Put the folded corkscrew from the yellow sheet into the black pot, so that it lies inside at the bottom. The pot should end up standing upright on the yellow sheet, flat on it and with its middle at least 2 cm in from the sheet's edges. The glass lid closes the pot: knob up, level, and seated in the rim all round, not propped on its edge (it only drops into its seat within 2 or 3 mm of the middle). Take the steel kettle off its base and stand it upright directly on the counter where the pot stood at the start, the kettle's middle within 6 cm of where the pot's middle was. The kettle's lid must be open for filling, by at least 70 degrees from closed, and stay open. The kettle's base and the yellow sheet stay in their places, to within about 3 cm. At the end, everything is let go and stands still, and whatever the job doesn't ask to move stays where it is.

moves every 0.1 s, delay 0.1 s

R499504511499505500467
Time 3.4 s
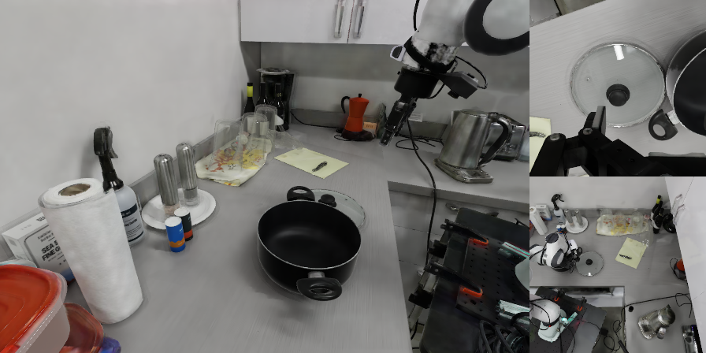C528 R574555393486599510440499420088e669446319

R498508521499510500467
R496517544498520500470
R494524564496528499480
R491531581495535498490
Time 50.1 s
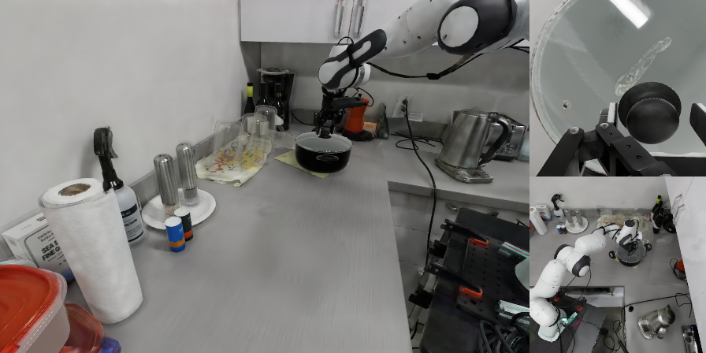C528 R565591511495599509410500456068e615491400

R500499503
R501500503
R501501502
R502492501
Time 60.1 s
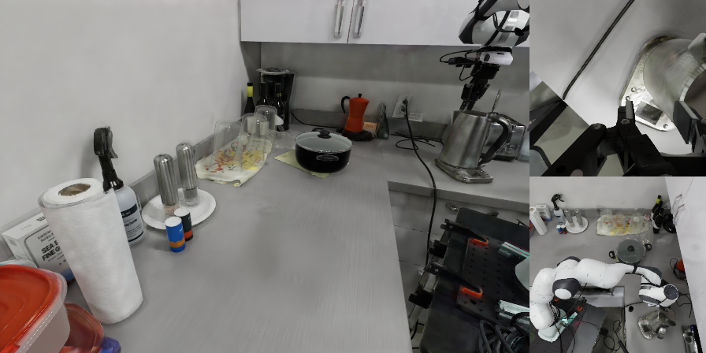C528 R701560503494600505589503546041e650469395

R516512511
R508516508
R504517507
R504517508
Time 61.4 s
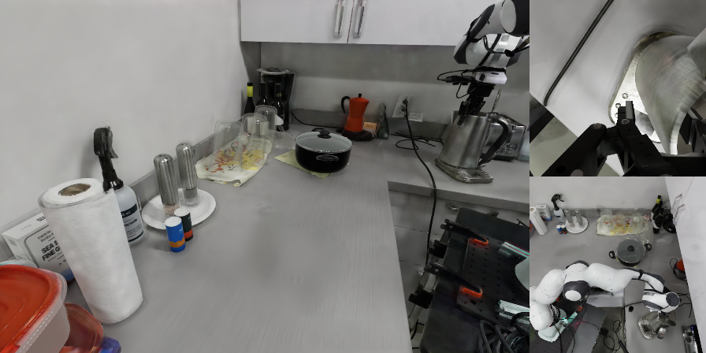C528 R704575505494600503589504546041e652477401

R502489503
R500492501
R498496499
R498499498
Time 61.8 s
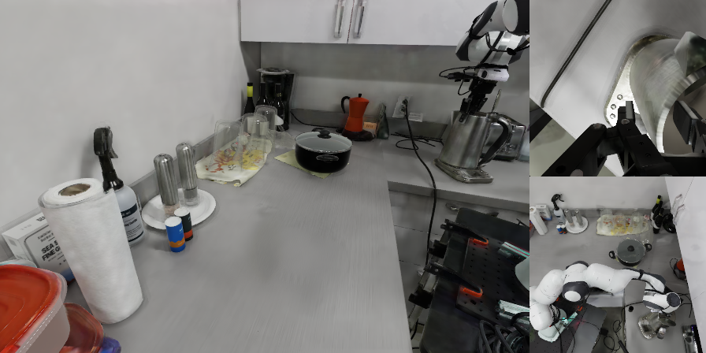C528 R705572506494600505589503546041e652476401

R498501497
R498501498
R499501498
hold
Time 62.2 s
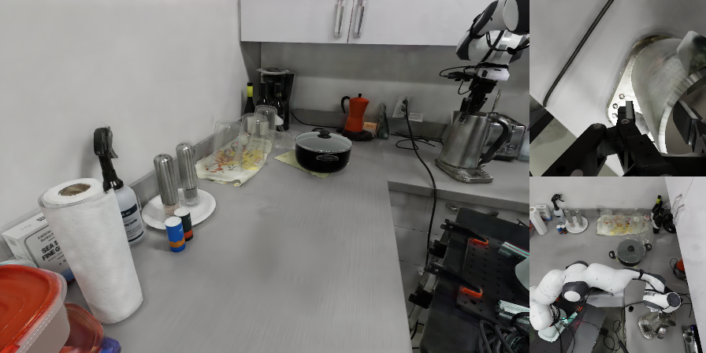C528 R705572505494600504589504546041e652476401

hold
hold
R500500500500500499460
R500500500500500499460
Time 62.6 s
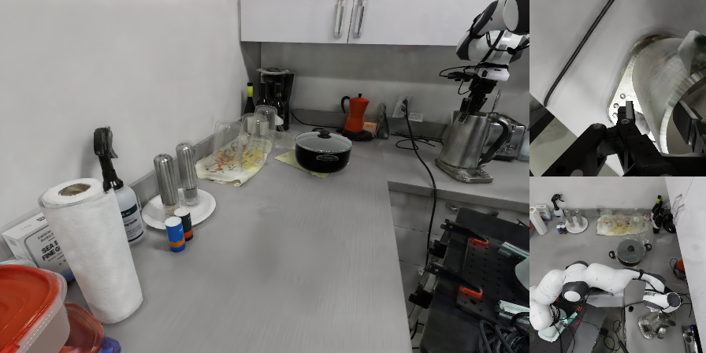C528 R704572505493600504589504546038e652476401

R500500500500500499462
R500500500500500499472
R500500500500500499482
R500500500500500499492
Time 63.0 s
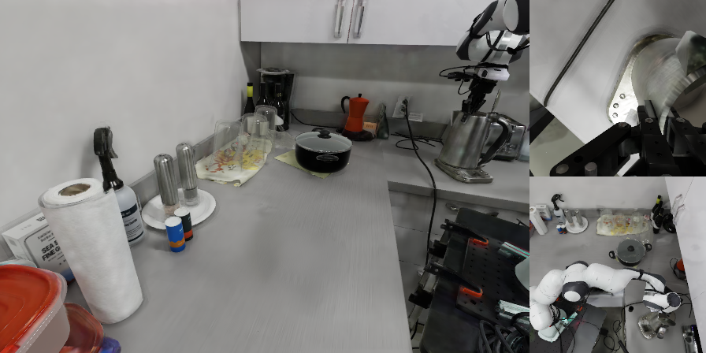C528 R704572505493600504589504546008e652476401

R500500500500500499492
R501500500500500499492
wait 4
R500490499
R500480499
R495466497
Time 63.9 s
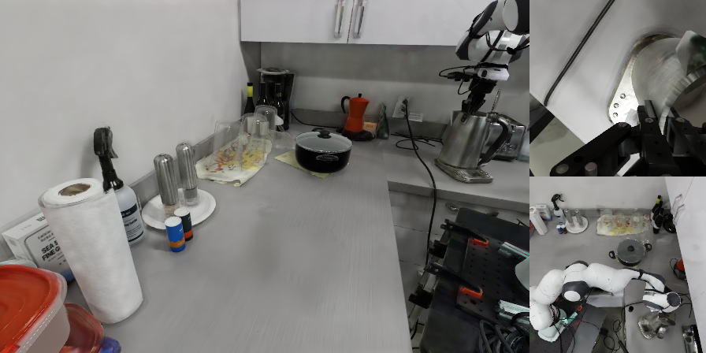C528 R704572505494600504589504546008e652476400

R489451495
R468445492501494501492
R449443488502489501493
R428448480502484501493
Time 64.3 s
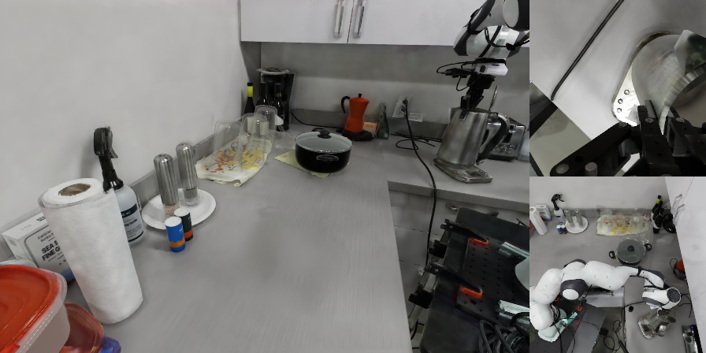C528 R698566504495600502586503551008e648472397

R414456471502480501492
R408463458502473502493
R408467448503468502493
R412469438503465503492
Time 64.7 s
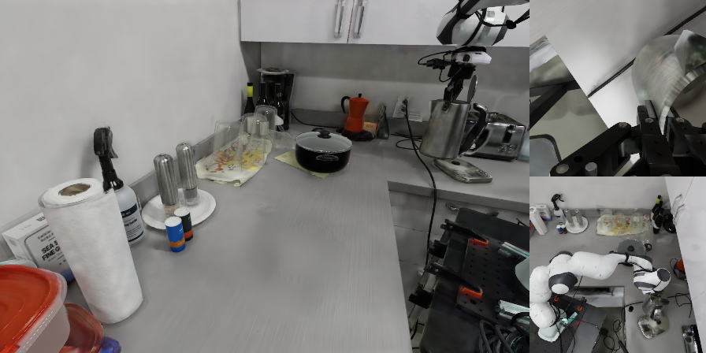C528 R670560496495600498571505570008e642461385

R415469432504464503492
R415469428505463504493
R415469427505462505493
R417470425505462505492
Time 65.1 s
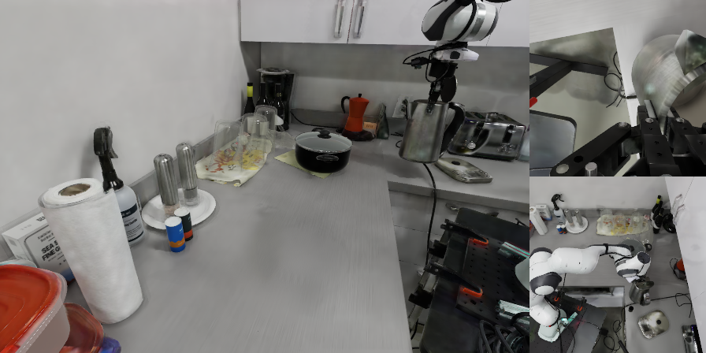C528 R643557476497600494541507591008e643450368

R419472424505463505492
R423474423506467505493
R425476423506471505493
R429478421506473505492
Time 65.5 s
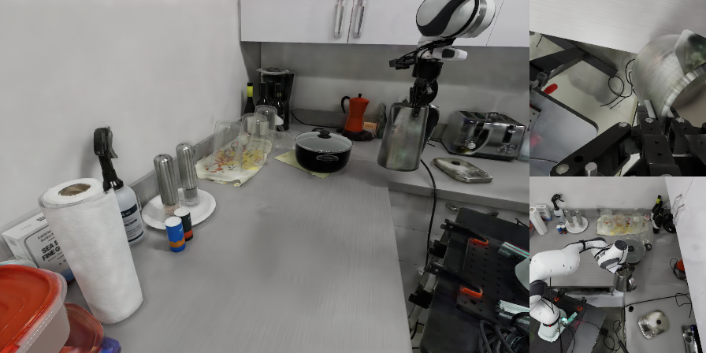C528 R618556452497600491507509599008e650445351

R432480420506475504493
R434481419506477504492
R434482419506478504493
R434483420506479504493
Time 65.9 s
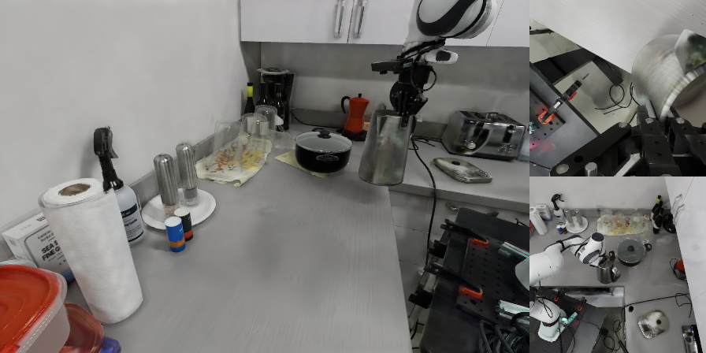C528 R596557425497599490479510597008e657443340

R434483421506479504492
R433484422506479504493
R430484422505480505492
R428484422504480506493
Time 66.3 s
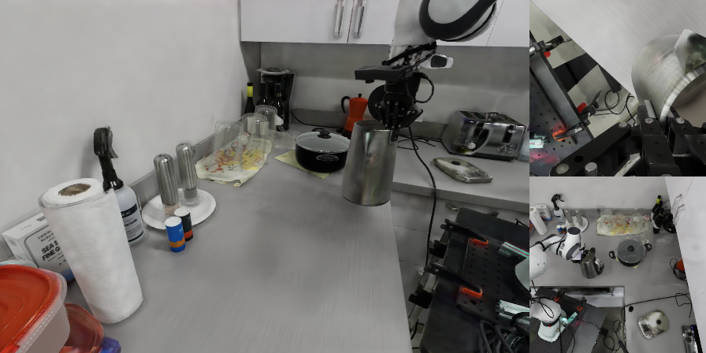C528 R577559399501600491455508589008e660443334

R426484422503480506492
R426485423502480505493
R425487424502481505492
R431496435501483504492
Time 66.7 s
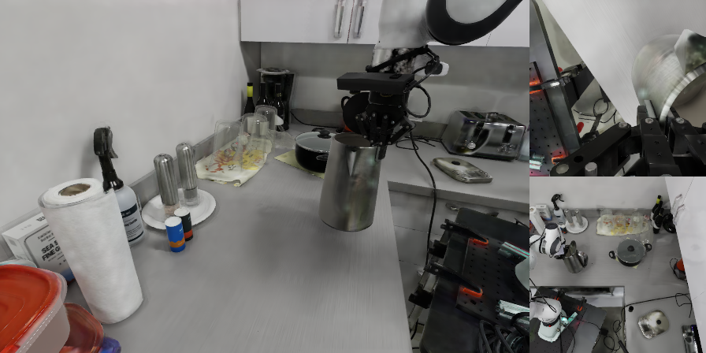C528 R559559373501600493435506575008e657443333

R436503445500485504493
R446513460500491504493
R454520471500497503493
R463521482500500503493
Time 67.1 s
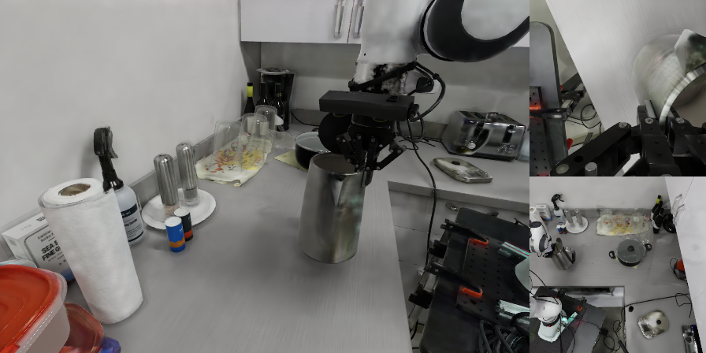C528 R547566356501600493424505565008e648443335

R469519488500502503493
R474507494499503504493
R477495498500504504493
R478485501500504505493
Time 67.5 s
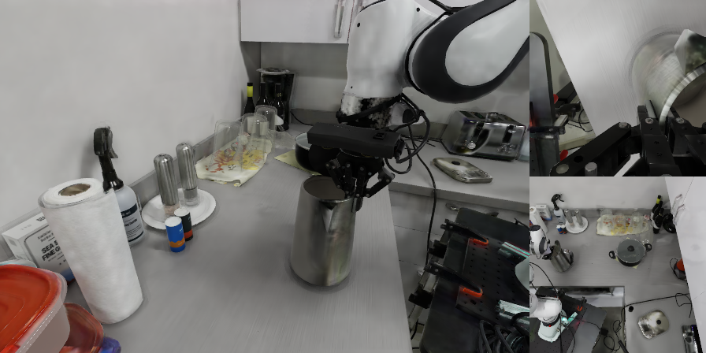C528 R545576353503600493423507564008e639444337

R479481501500504505493
R481481501500503504493
R482481501500503504493
R484483501500503504493
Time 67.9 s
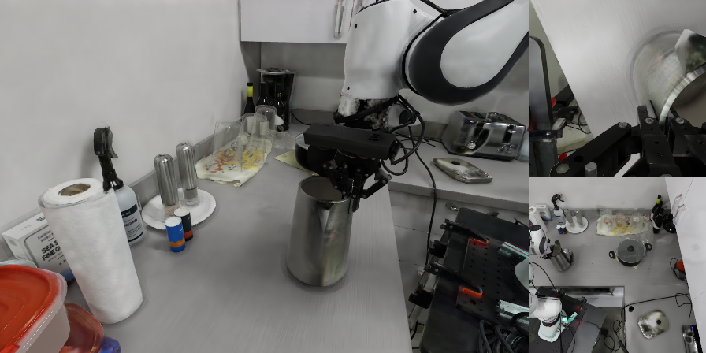C528 R542575353501600493424505565008e638444337

R490487500500502503493
R497492501
R503497501
R505499502
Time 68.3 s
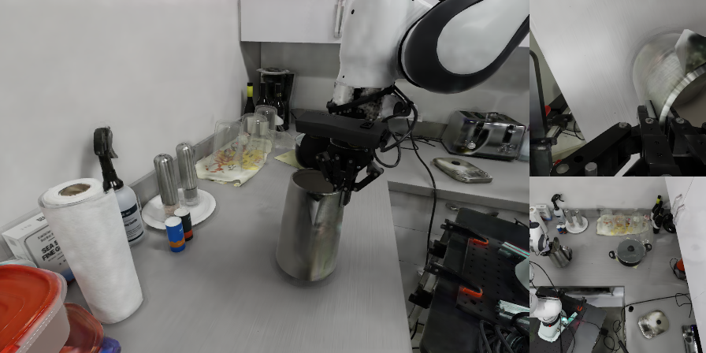C528 R538571353498600493425503566008e638444337

R506500501
R506500500
R505500499
R504500499
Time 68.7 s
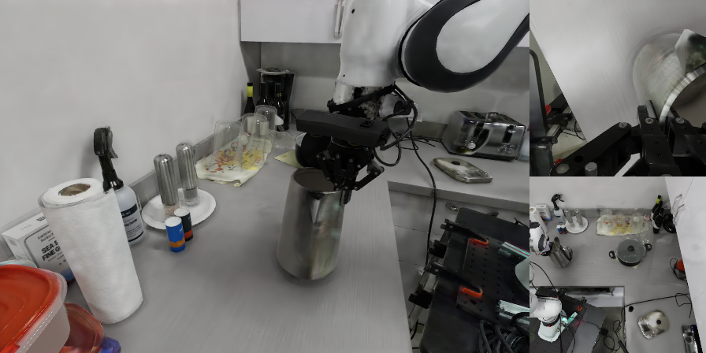C528 R539571353498600493425503566008e639444337

R502500499
hold
hold
hold
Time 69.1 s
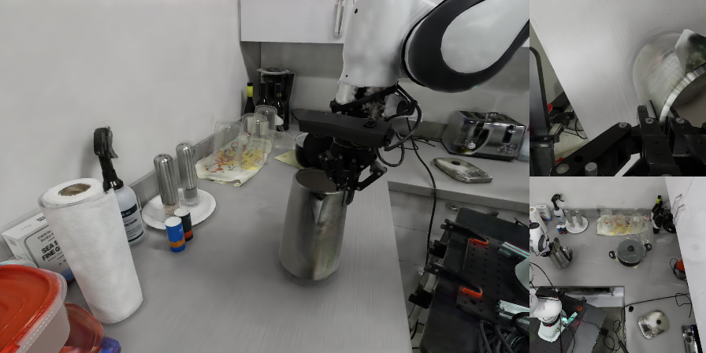C528 R540571353498600493425503566008e639443336

hold
R499507501
R499513501
R498517501
R497520501
R495520501
R494520501
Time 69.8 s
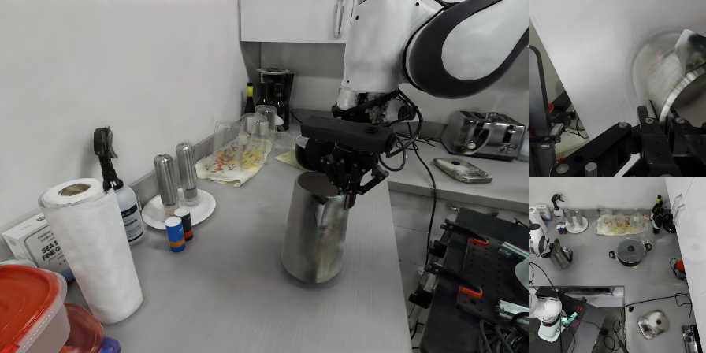C528 R541574353499600493425504566008e639444337

R493516501
R493512502
R493509502
R493507502
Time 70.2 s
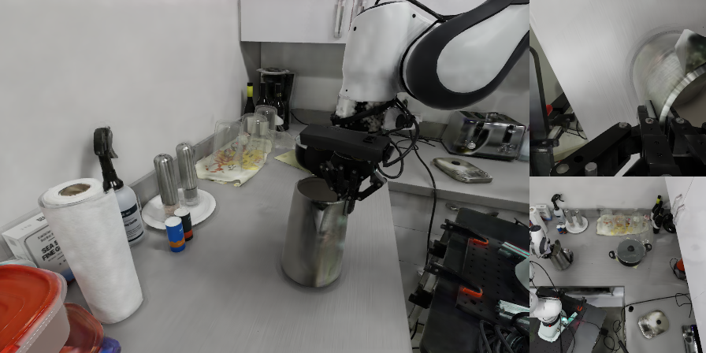C528 R541577353499600493425504567008e637444337

R494507502
R494507502
R495507501
R496506501
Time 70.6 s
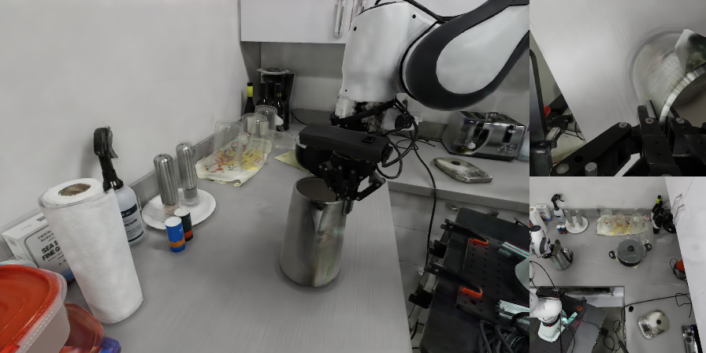C528 R540577353498600493425503567008e636444338

R497506501
R497506501
R498506501
R499506501
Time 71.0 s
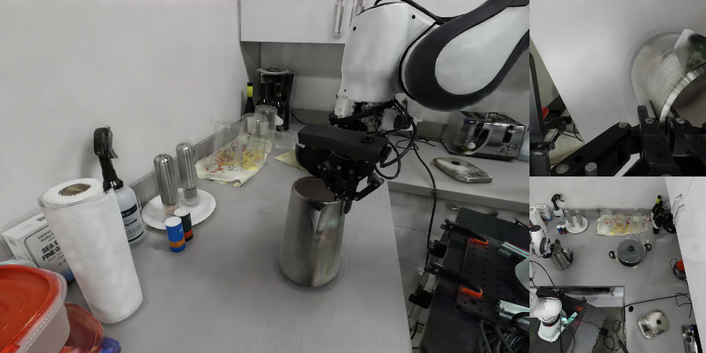C528 R539577353497600493425502567008e636444338

R501506501
R502506501
R502506501
R503505501
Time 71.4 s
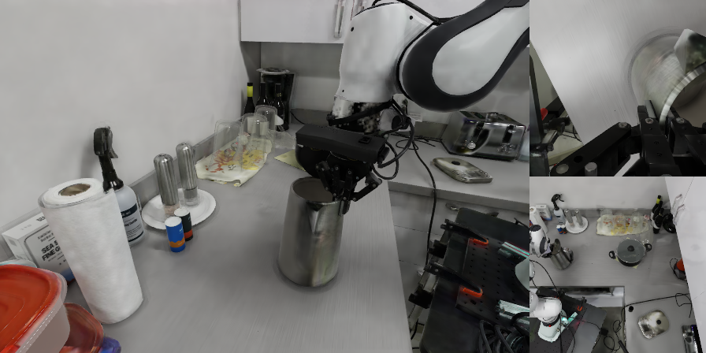C528 R539577353497600493425502566008e635444338

R503505501
R503505501
R503505501500500499526
R503505501500500499526
R503505501500500499526
R507504499499500497516
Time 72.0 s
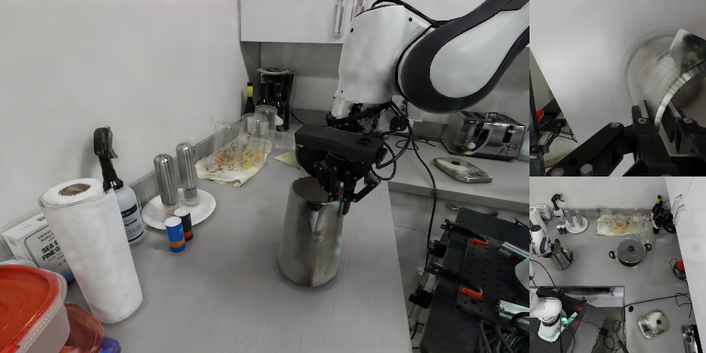C528 R538578354496600493425502566027e634444338

R506500497499500498507
R505497497
R505495497
R505495497
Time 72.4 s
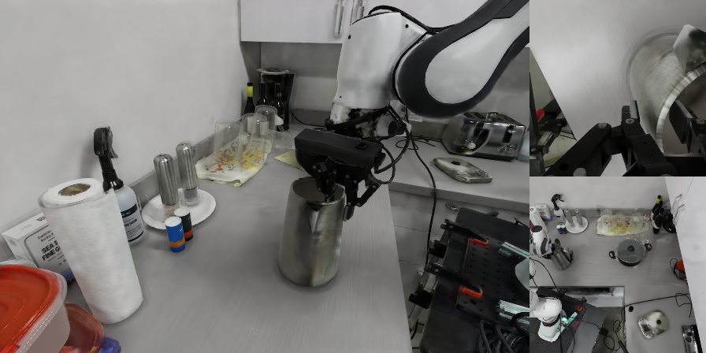C528 R538580354497600493425502566034e633445339

R504495497
R503495498
R502496498
R501498498
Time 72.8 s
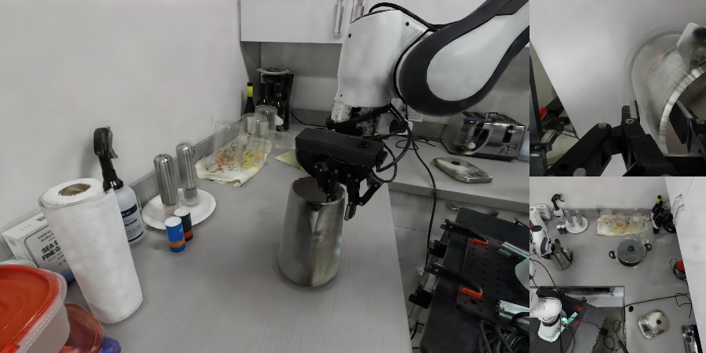C528 R539578353498600493425503566034e634444338

R501490499
R500481499
R499464499
R498450500
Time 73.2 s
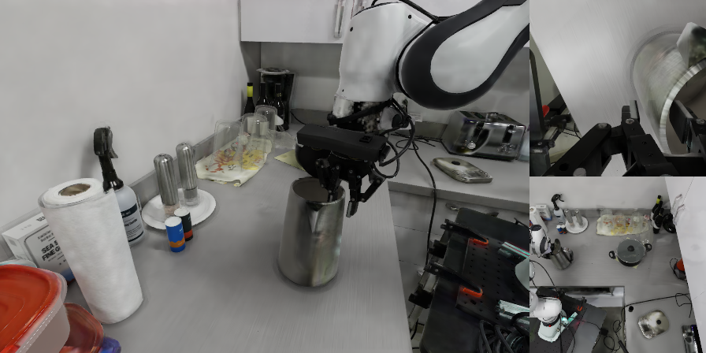C528 R540575353499600493425504566034e638444337

R506443493500501500526
R515441486500501500526
R529449474500501501524
R538455465500502501514
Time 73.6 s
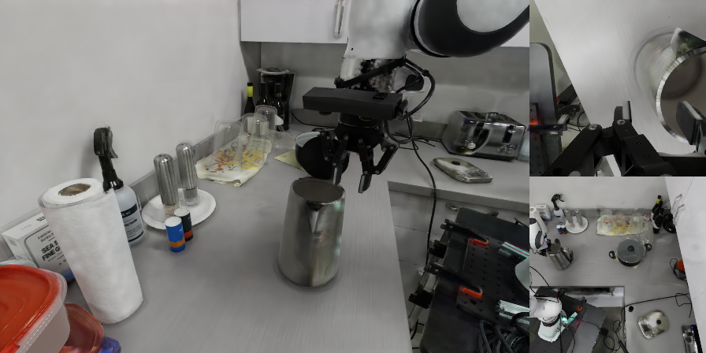C528 R542558350500600492424505564056e650443333

R538468466
R535477471501503501500
R523489483501503501500
R513497492501504501500
